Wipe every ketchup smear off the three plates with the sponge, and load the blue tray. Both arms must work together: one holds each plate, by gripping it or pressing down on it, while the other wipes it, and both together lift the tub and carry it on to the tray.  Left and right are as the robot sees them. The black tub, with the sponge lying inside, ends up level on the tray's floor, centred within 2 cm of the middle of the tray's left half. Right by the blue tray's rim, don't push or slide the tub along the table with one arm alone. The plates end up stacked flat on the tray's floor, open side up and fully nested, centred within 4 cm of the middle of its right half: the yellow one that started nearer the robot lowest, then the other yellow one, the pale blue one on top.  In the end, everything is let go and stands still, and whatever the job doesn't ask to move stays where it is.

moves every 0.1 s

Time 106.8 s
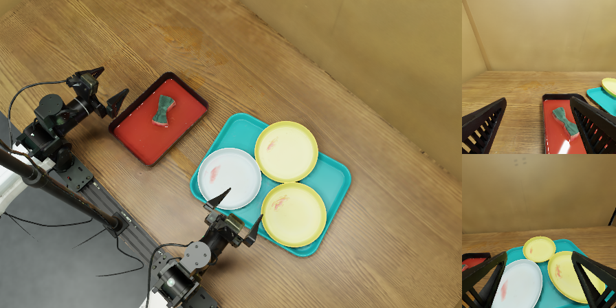C572 R509773306561505579578510439094 L422776391568508573573499432094

R504503498498500503460 L502503499499499501470
R508507496496500507460 L503505498497498502470
R513512494493500513460 L505510498495496503486
R514509494493498515474 L505512499493493504500
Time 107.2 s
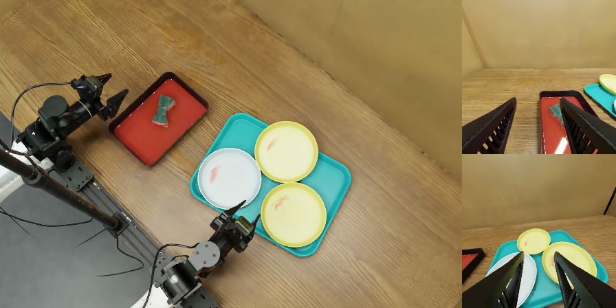C572 R514780303564519574573513433037 L425779389569514571571499430065

R514502495494497516486 L505513500491490504500
R514501496494495517500 L504511501490487503500
R514501497494494517500 L504508502491485502500
R516501498493494515500 L504502503491484501500
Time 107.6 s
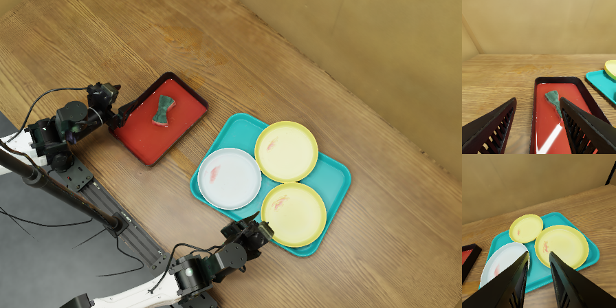C572 R521787299558542569566525429029 L428790386563531571575500433065

R517500498493494514500 L505497504492484500500
R520500497493495513500 L507494504492484498500
R523501496493496513500 L510494502492485497500
R524501495492496512500 L512495501491485496500
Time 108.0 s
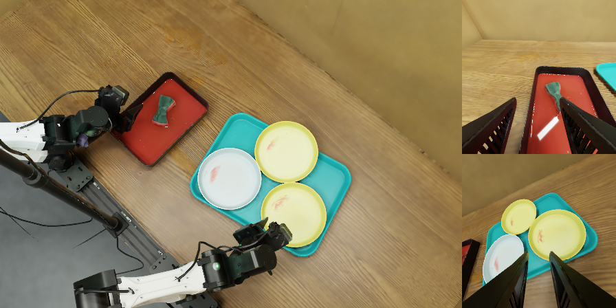C572 R525792296546560565560533427029 L430795385553543573580501441065

R526502494492496512500 L514497500491485496500
R528503493491496512500 L515499500491486497500
R529502493492497512500 L516500499491486497500
R530504493491497512500 L517500498491487497500
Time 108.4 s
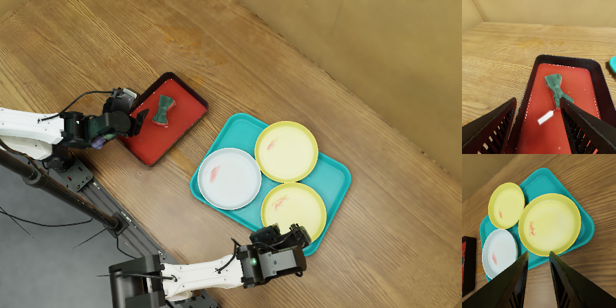C572 R531798293528577558552538423029 L433801383541555573586503449065

R531507491490498512500 L519500497491487496500
R533509489490498512500 L521501497491487496500
R533510488489499512500 L522503497490488496500
R533510488489499512500 L522503496490488496500
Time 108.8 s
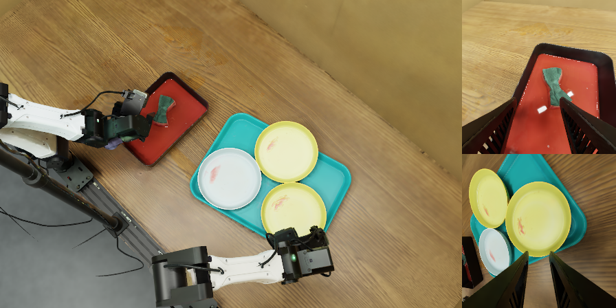C572 R539803290507588548542541419029 L436806382527566570592504460065

R526506491492498506500 L518499497493491495500
R524505491493499505500 L519500496494493495500
R521505491493499506500 L517500496494493496500
R522507492494499506500 L518501495494494497500
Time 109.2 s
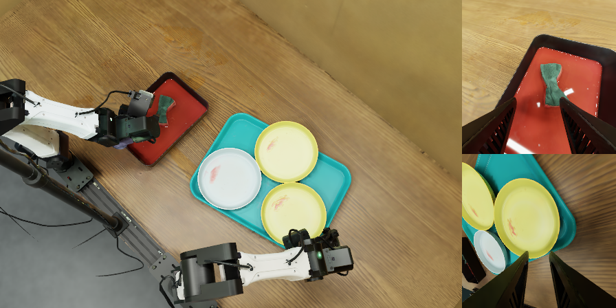C572 R544806287496591541537539416029 L438809380521571567594504466065

R520506493495499504500 L517499496495495496500
R517504494496499503500 L516498497496496496500
R516503495496499502500 L514498498496496496500
R516503495496499503500 L514498498497497497500
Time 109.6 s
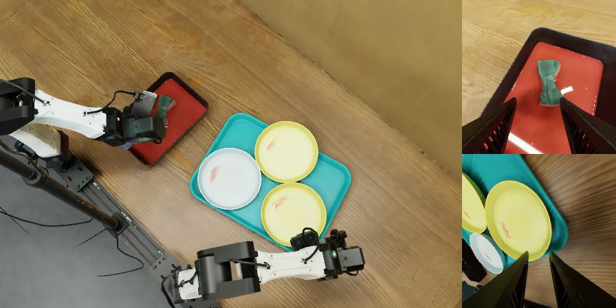C572 R547808286490593537534538414029 L440811379518574564595503469065

R515504495496499503500 L514497498497497497500
R516504495496499503500 L513497498497497498500
R514504495497499502500 L513497498497497497500
R512502496 L512496499498497496500
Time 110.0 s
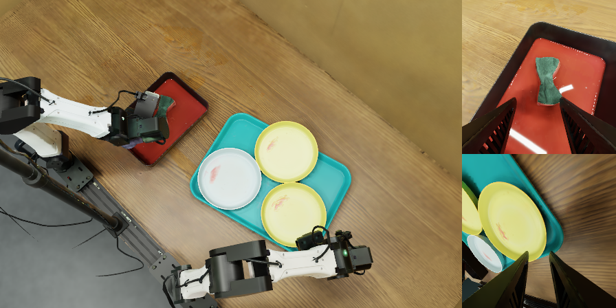C572 R550810285485593533532536413029 L441813379516577562596503471065

R509501497 L511495500499498496500
R508499498 L510494500500498497500
R508499499 L510494501500499497500
R508499499 L510493501500499497500
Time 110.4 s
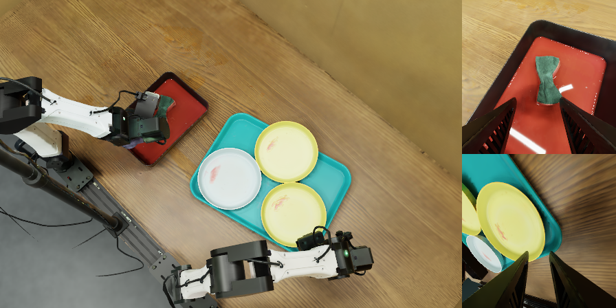C572 R550810285485593533532536412029 L441813379516577562596503472065

R508499499 L510493501500499497500
R506500499 L508495500500499497500
R503501499 L504498500
hold
